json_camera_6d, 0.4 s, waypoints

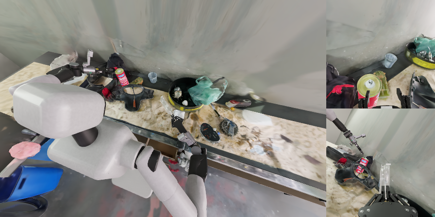R 64 50 697, -55 -80 23, 79 -59 -18, 2. L -461 -340 936, 78 -15 61, 56 62 -55, 70. Camera 850, 0 -53 -85
{"right": {"position": [0.064, 0.050, 0.697], "rotation": [-0.278, -0.080, -0.957, 0.786, -0.591, -0.179], "gripper": 0.002}, "left": {"position": [-0.461, -0.340, 0.936], "rotation": [0.292, -0.769, -0.568, 0.556, 0.620, -0.554], "gripper": 0.070}}

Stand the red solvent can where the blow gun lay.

{"right": {"position": [0.080, 0.058, 0.696], "rotation": [-0.204, -0.150, -0.967, 0.856, -0.507, -0.102], "gripper": 0.000}, "left": {"position": [-0.476, -0.359, 0.945], "rotation": [0.192, -0.859, -0.474, 0.663, 0.470, -0.582], "gripper": 0.070}}
